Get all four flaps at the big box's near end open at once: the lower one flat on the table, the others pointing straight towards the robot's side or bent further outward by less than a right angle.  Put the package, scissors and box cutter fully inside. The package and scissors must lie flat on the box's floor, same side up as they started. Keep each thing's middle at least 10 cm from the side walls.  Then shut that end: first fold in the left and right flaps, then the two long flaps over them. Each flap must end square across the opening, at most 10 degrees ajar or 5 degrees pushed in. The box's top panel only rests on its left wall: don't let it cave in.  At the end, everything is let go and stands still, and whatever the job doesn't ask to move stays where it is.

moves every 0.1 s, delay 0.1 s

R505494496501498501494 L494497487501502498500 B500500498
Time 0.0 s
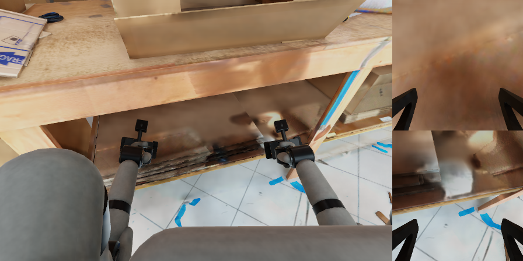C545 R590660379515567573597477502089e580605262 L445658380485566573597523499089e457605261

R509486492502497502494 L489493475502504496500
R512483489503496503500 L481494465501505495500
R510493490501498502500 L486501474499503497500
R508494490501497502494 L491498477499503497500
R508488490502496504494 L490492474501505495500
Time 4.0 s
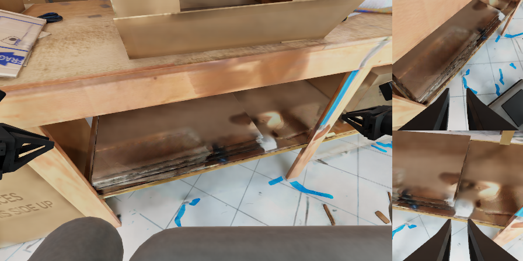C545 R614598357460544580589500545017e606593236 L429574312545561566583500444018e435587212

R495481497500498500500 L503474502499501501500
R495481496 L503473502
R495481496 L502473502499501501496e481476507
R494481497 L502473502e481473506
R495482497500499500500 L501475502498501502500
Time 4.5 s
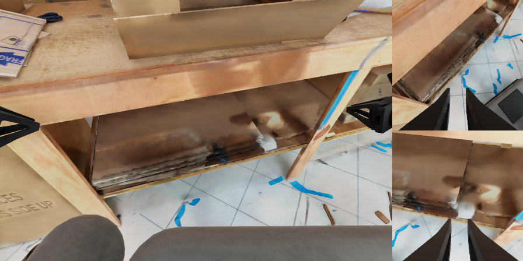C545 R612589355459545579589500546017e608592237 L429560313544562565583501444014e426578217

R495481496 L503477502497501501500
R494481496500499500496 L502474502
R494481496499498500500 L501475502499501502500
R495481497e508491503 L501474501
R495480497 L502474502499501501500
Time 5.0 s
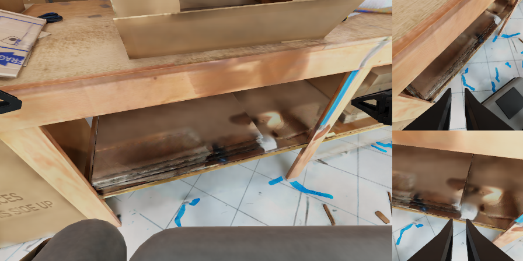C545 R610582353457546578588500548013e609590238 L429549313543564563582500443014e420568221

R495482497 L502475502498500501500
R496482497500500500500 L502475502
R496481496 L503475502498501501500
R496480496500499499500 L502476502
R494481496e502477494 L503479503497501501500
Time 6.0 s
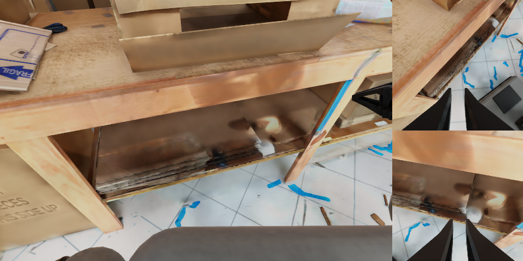C546 R601573350454547575585501552013e608583237 L426532313541568561583501444012e413553226

R497476496500500499500 L502468502500501501500
R500483498e500468488 L501477500497501501500
R500483498e501467488 L501477500497501501500
R498482496499500500500 L501474500497501501500
R498478496 L502470501497501502500
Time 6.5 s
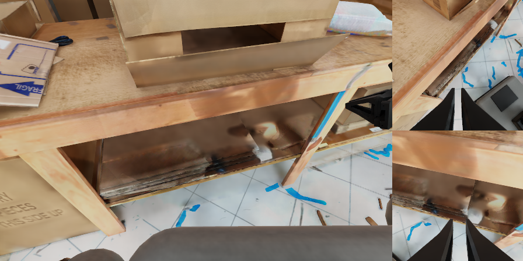C546 R598580358453549574585500553013e607584242 L424535322540569560583500444007e412553234

R497476496500499500495 L502470501499500501500
R498483497500500500495 L502479500497501501500
R497484497 L501479500497501501500
R497482497500500499500 L501475500497501501500
R497479497e501465491 L500469500
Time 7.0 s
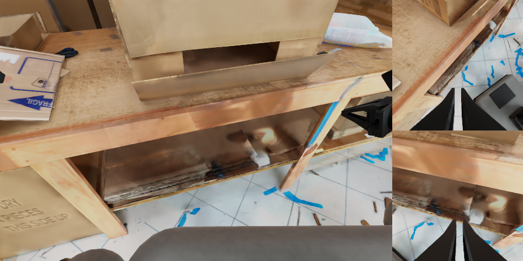C545 R599582350453549573584500554007e608582233 L427534317540570559583500444007e414551229

R497478497500499499500e502463491 L501469500497501502500
R495479495 L501470501499500501500
R498484497 L501479500497501502500
R499485497 L501479500496501502500
R498483497499500500500 L501475500497501501500
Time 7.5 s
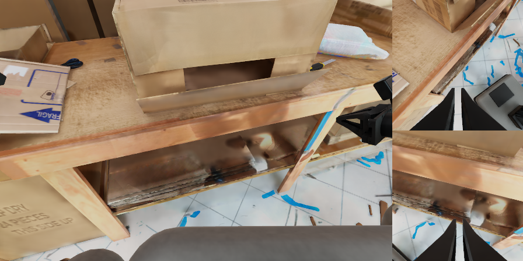C546 R595590350450549571582500557007e608583231 L425538315538572558583501445007e414552227

R498479497e501465493 L500469500498500501500
R497478497e502464493 L501468500497500501500
R496479495499499500500 L502469501499500501500
R498485497 L501479500497501501500
R498484498 L501479500496501501500
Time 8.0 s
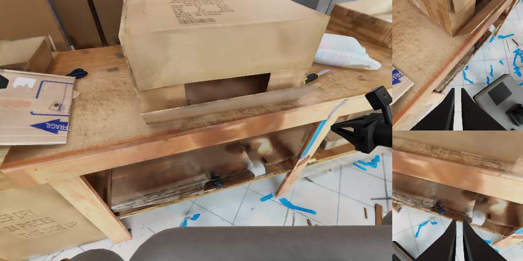C546 R596596348451550572582500557007e608584227 L427540318538573557583501444007e414554229

R498484496 L501475500497501501500
R500479496500501498500 L501469500498501502500
R498478497 L501470501499500501494
R498486498 L501478500497501501494
R497485498500500500500 L502479501499501501500
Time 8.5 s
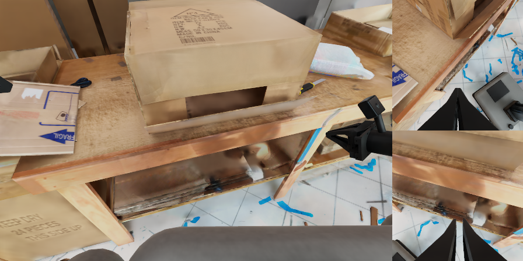C546 R594603347451551571582500557007e607587225 L426543318537574556583501444000e414557229

R500489497 L502486501
R502493499 L501493501
R500498499 L501497500
L501497500
L501497500
L501497500
L501498500
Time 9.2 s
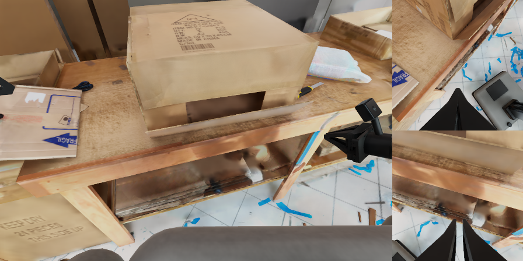C546 R592606346452551571583499556007e604588224 L425546319537575555582501443000e411558230

L501498500
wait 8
B500495503
B501490506
B502486507
B502482508
B502481508
B503481508
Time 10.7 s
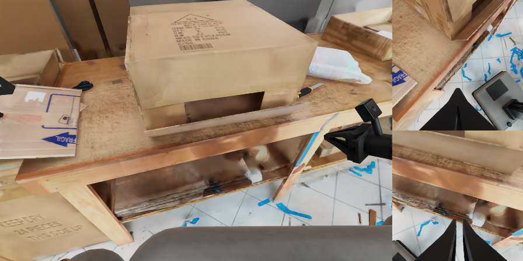C546 R590605344450551570581500559007e605587223 L424545313536575556584501445000e412556224

B503481508
B503481508
B503481509
B503481509
B503481509
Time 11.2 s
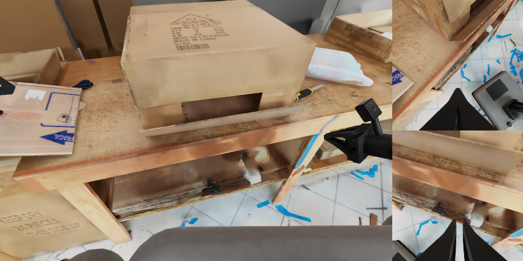C545 R593604345452551571583500556007e605586223 L426544319538575555582501443000e412556230

B503481508
B503481508
B503481508
B503481508
B503481509
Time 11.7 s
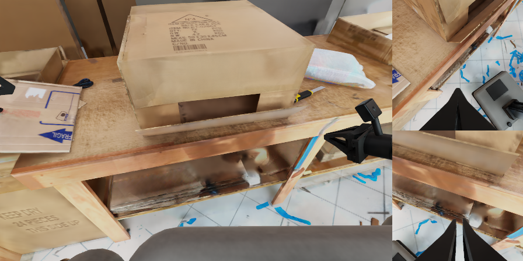C546 R590601347451551571582500557007e603583226 L423541319537575555583501444000e410553229

B503481508
B503481509
B503481509
B503481508
B502481508
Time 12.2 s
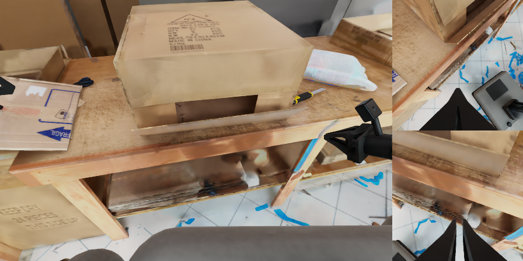C545 R593603345451551571582500557007e607585224 L427543316537575555583501444000e414555227

B502481508
B502481508
B503481509
B503481509
B503481509
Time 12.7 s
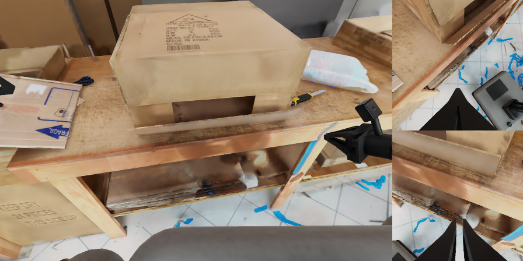C545 R592605346451551571582500558007e606587224 L425545317537575555583501444000e413556228

B503481508
B502486506
B502491503
hold
hold
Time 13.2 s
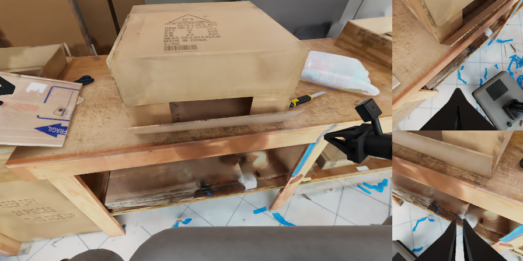C545 R590604346451551571582500557007e604586225 L424544318537575555582501443000e410556228

hold
hold
R489494509498499499493 L504505504503501498500
R478489518497498499493 L507512508506502496500
R467482524498496499500 L508518510507502494500
R480485515500497499500 L504509505505501496500
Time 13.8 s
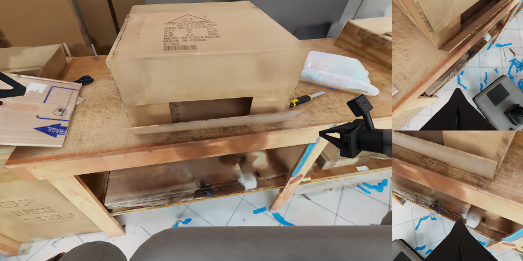C545 R588605353451554569582502557000e608587233 L428549324541571557581501441000e413561232

R482487514499498499500 L504507505505501497500e505519502
R477489518498498499500 L507510508507502496500e507524502
R469484523498497498500e517478536 L510515510508503494500
R482484516e513480523 L504504506506501497500
R483487514499498498500 L505509506505501496500
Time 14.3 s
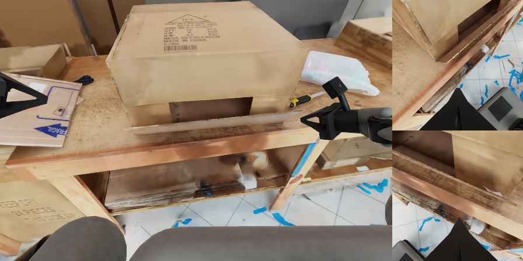C545 R575598362449557565579501561000e613581248 L431556328548562562579501439000e416572230

R478491517498499499500 L509513509507502495500
R471487521497498499500 L511518510506503493500
R472486522499499497500 L510516509507503493500
R470489521499500496500 L510516510508503493500
R470493518499500497500e493490535 L510517509507503493500
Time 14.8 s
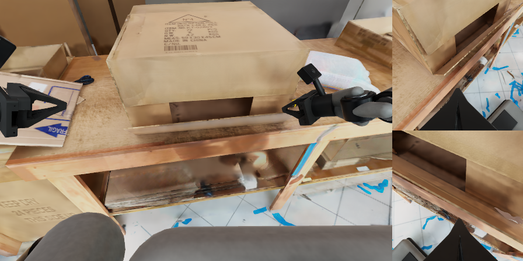C545 R563597369449561561578503562000e615575261 L435563333555551566576502435000e420578227

R472497518499501496500e489495532 L510517509506502493500
R471501517499502495500 L511518510507502493500
R470504513499502496500 L511517509506503493500
R480512510 L511519510507503492500
R490522507500501498500 L512522513509503491500
